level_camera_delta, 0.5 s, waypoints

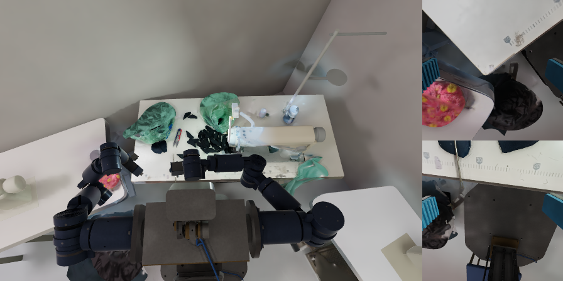R -110 1109 257, -14 99 -3, 98 14 15, 91. L -381 1109 290, 1 100 0, 79 0 -62, 92. Camera 1238, 1 93 37, 100 -1 0

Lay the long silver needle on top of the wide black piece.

done
